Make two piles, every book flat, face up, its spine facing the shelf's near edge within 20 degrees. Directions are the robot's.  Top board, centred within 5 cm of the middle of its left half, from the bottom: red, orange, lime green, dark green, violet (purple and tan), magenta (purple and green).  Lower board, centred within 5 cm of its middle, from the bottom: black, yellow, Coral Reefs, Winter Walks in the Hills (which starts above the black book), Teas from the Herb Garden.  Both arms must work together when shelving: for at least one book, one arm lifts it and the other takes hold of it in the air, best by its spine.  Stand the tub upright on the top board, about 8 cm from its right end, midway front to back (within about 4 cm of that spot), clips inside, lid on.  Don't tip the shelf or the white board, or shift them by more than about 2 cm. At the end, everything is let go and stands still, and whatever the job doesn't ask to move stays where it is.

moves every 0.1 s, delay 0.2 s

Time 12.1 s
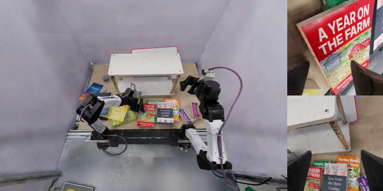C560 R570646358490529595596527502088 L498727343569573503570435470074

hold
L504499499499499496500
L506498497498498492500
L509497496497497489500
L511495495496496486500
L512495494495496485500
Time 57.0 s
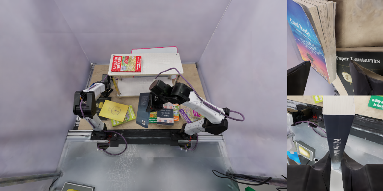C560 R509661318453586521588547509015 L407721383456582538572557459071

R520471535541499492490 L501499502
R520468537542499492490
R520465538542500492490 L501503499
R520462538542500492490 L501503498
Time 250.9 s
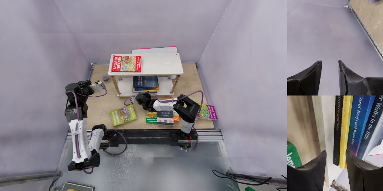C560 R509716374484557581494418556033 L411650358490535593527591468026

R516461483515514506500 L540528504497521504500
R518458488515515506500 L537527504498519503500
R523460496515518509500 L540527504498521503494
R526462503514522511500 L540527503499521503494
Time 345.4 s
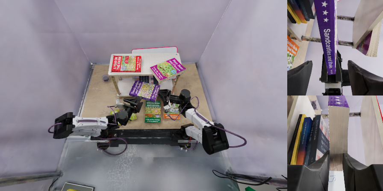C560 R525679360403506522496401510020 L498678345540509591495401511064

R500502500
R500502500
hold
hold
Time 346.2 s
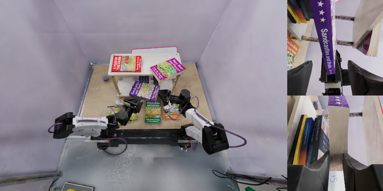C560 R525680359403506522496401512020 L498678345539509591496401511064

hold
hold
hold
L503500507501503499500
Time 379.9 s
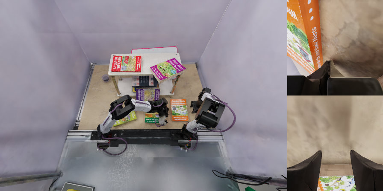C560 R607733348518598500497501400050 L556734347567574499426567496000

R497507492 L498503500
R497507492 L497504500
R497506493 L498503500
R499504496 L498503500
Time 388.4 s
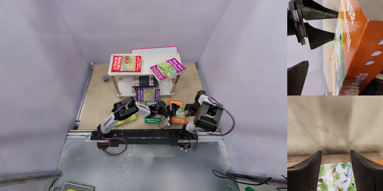C560 R592733340502600495500495400051 L571719342594533496467594491078

R508500506502501496500 L505469505504499492500
R506499505502501497500 L502486504503499495500
R503499503 L500502503
R501499502 L498514501
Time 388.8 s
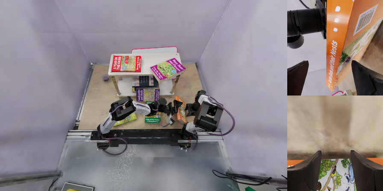C560 R595733341507600496500496400051 L574704344597522498478597494077

R500498501 L498517501500500504500
L498518500499500504500
L498518499499500504500
L498518499499500504500
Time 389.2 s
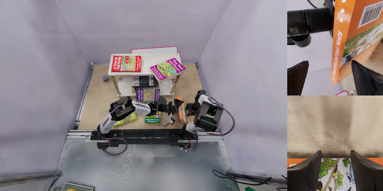C560 R595733341508600496500496400051 L574703344598521499479598495077

L498517499499500504500
L498517500499500504500
L498515499498500504500
L498512498498500503500
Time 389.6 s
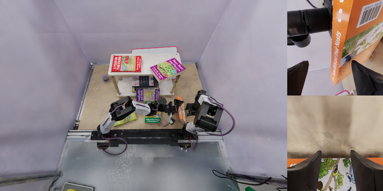C560 R595733342508600497499497400051 L574704344598521499478598496077

L498508498
L498506499
L498506499
L498506499
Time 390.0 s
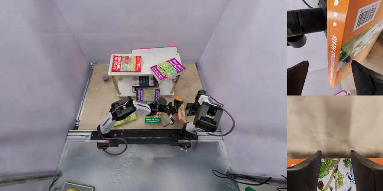C560 R595733342508600497499497400051 L574706344597522499478597495077

L498505499
L499504499
hold
hold
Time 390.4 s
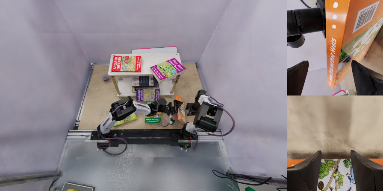C560 R595733342508600497499497400051 L574707344597524499476597495077

hold
hold
hold
R513493502500501498500
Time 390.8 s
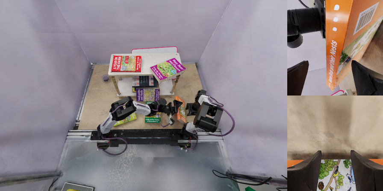C560 R595733342508600497499497400051 L573708344597524499476597494077

R526486504501501495500
R525486504501501495500
R528486502500498493500 L499501500502501505493
R526488498498497493500 L497504500502501510493
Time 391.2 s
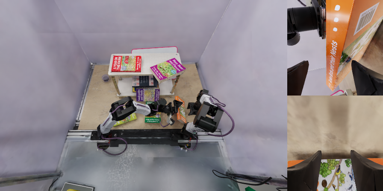C560 R601729344510599500494500400051 L573708344597524499476597494077

R527488497498497492500 L497504500503501512495
R520492497498497494500 L498499500505502515493
R510498495497496496500 L500488502507502515494
R504501494497496497500 L503477503509503515489
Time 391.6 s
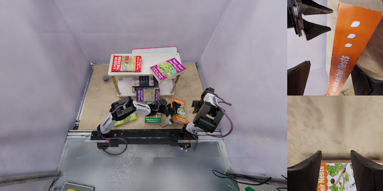C560 R607726345515599501494502400051 L571716343593537498463592491071

R503501495497497498500 L502475503509502516493
R504501496497497498500 L499477501509503518488
R504501496497497498500 L498479499509503519492
R503501497498498498500 L499479497508503513495
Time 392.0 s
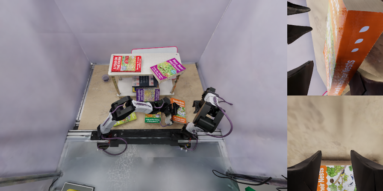C560 R607725344515599500495501400051 L570720344582557497443582495058

R503501498 L501481496506503508500
R502501499 L499487495505503503482
L500486496504503499482
L502483496504503496469
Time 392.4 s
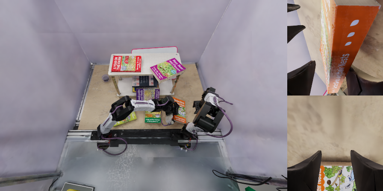C560 R608725343517598499497500400051 L568720344574568499432573497049

L502483497504503494481
L501484497504502493469
L494490498502500496475
L493491498501500498477
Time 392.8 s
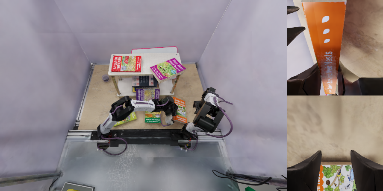C560 R608725343517598499497499400051 L569719344576565498435576501024

L493490499500500499478
L494489498500500500478
L494488498
L494488497
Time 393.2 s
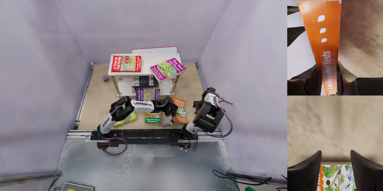C560 R608725343517598499497499400051 L569719344578563499437578502023

L494488498
L494488498
L494488498
L494489498
L495489498
L497490499
L501491500
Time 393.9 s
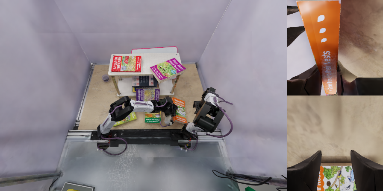C560 R608726343517598499497499400051 L567718343577564499436577502023

L503492501
L504493501
L504493501
L504493501
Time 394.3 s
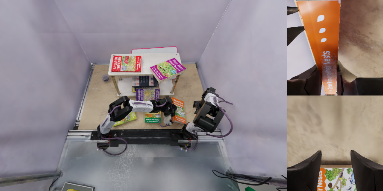C560 R609726343517598499497499400051 L566718343576565498435576501023

L504493501
L504493501
L504493501
L504493502
L504493502
L504494502
L504494501
L504494501
L503494501
L503494501
L503495501
L503495501
L502496501
L501497501
L501498501
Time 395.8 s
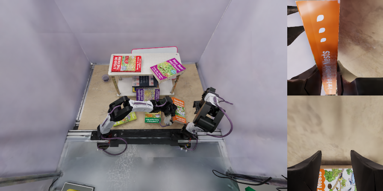C560 R609726343517598499497499400051 L567717343577564499436577502023

L501498500
L501498500
L500483500
L499467500
L489450498501496500490
L479438496501492499490
L465435493502486500490
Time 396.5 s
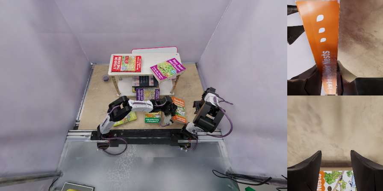C560 R609726343517598499497499400051 L567714343577564499436577502022

L455441489502482501490
L447458482501480504490
L443475479499479507490
L441484481499478508490
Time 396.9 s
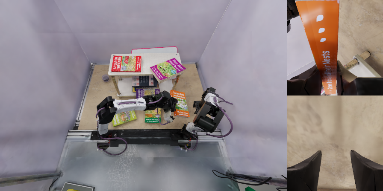C560 R608726343517598499497499400051 L558682341583554513445584498022

L440486484499477507490
L438483486500476506490
L437479488501475505490
L437477491503475504490
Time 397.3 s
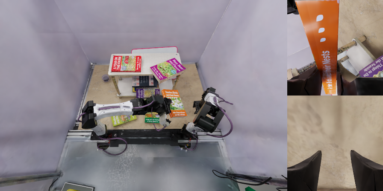C560 R608726343517598499497499400051 L542668333581553526448585489022

L437478493504474504490
L437478498505473503490
L438475502506472503490
L439468509507471501490
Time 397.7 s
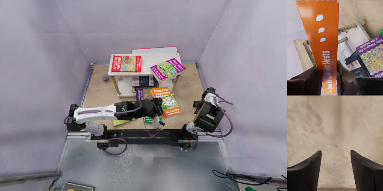C560 R608726343517598499497499400051 L527655328579547539456588483022

L440459514508470499490
L440455524509469498490
L441455531510467498490
L445462541510466500490
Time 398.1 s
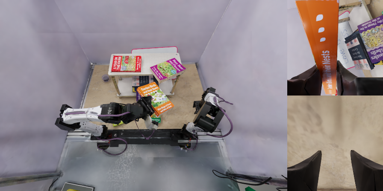C560 R608726343517598499497499400051 L511642327572541556466591477022

L450468548510466502490
L466484538508473505490
L479497526506481508490
L494507511504489510490
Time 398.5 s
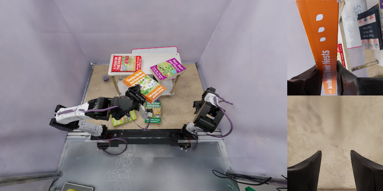C560 R608726343517598499497499400051 L495624339556529577484596476022

L501511505502494510490
L502511505502494510490
L502511505502494510490
L503510505502495509490
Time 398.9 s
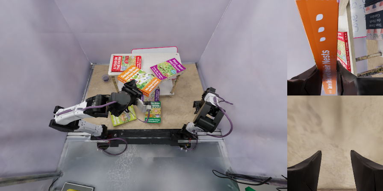C560 R608726343517598499497499400051 L492624341552528581484596477022

L502507503502496506490
L499502502501497503490
L497498501
L497498501
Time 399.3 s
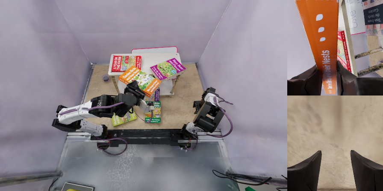C560 R608726343517598499497499400051 L494627342547531582478595477022

hold
hold
hold
hold
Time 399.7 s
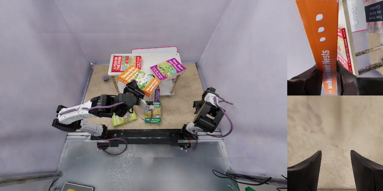C560 R608726343517598499497499400051 L493626342546530584478595478022

R493500502500494498500 L496497513501495499490
R487499503500489496500 L490492527502489498490
R482498504500485495500 L487489537503485497490
R480498502500482493500 L485485543504483496490
R483497500500482491500 L486484542504484496490
R485497499500482490500 L486484541505485496490
R486498499499481490494 L485484542505484495490
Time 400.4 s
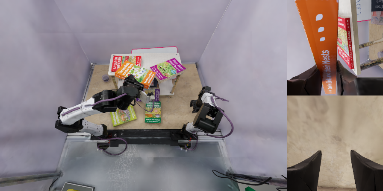C560 R602725346519598502509500400051 L488625353532529590482595475022

R487498499499481490494 L485485543505484495490
R487498499499481490500 L484485543505484495490
R487498499500481490500 L484485543506484495490
R488497499500481490500 L482486543506485495490
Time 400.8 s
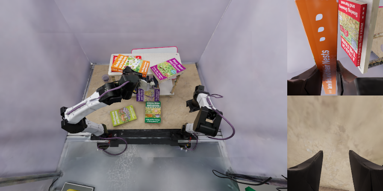C560 R596725346523597506527500404046 L483623366515526595489596475022

R488497499501481489500 L482485543507485495490
R494498498500486491500 L488487531506490496490
R492499498501485490494 L493501524505493496490
R490498499501483490495 L497517518504497497490
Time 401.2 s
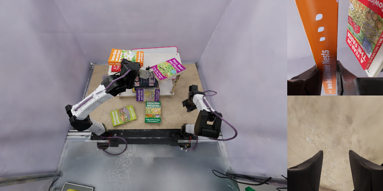C560 R590724347527596512543499410045 L476621380499523597496597477022

R491498499501483490500 L499521515504498497490
R486497500501480489500 L499532515
R486497500502478488500 L499530512503501498490
R482497499502475487494 L499527511504502496490
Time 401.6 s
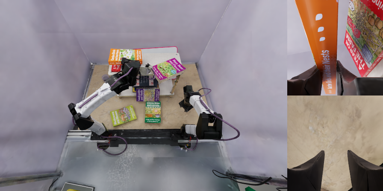C560 R584724347529594517558497418040 L475629386492522597497597478022

R480497499503473487494 L499525510504503496490
R481496500503474486493 L500512507504504495490
R482496500503474486500 L501508504502504498490
R482496501504474486495 L502505503500505500490
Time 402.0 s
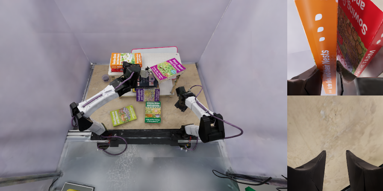C560 R576723347531592525575493434034 L474637389490519598500598480022

R483496501504474486500 L502505502500505501490
R482496500505474486495 L502505502500505501490
R482496500505474486500 L503505501500504501490
R481496500505474486500 L503504501499504501490
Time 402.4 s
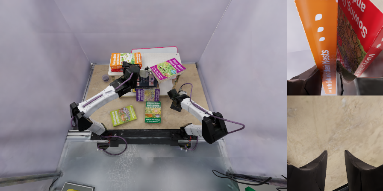C560 R566723346530588537590487459029 L474637389491518598501598482022

R482496501505474486500 L503504501499503501490
R481497501505474486495 L503503500
R480496501506474486495 L502503500
R478495501507474487493 L502503500
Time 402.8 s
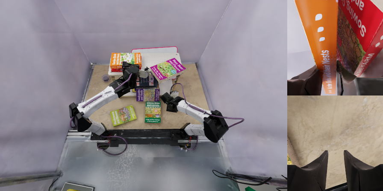C560 R559722345526585545596481480026 L474637389492517598500598483022

R477494502507474487500 L502503500
R476494503508474487495 L502503500
R475493503508473487500 L502503500
R472492503508473488495 L502503500
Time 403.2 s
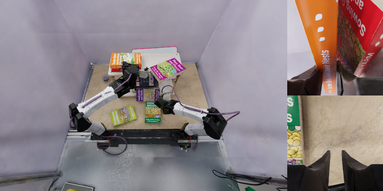C560 R550723342520582554595471509019 L474637389493517598500598483022

R470490503509473489500 L502503500
R468489504509473490495 L502502500
R466489503510473491500 L502502500
R465488503510473491500 L502502500
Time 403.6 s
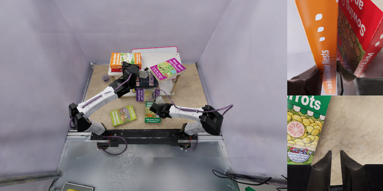C560 R543723339514580559588462530014 L474637389493517598500598483022

R464489502510473491500 L502502500
R462489501510473491500 L501502500
R461489500510473491500 L501502500
R460489498510473491495 L501502501
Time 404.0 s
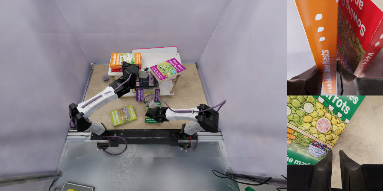C560 R533723337502577564571453553012 L474637389493517598500598483022

R460489497510473491495 L501502501
R460490496510473492500 L501502500
R459490495510473492500 L501502500
R459490494510473492496 L501502500
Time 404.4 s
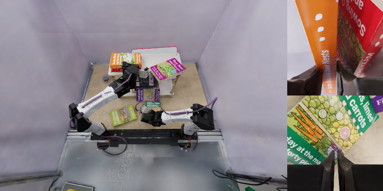C560 R525724334493575566552447566003 L474637389493517598500598483022

R457489493510473492500 L500502501
R456489492510473493500 L500502501
R456490492510473493500 L501502500
R456490490510472493500 L501502500
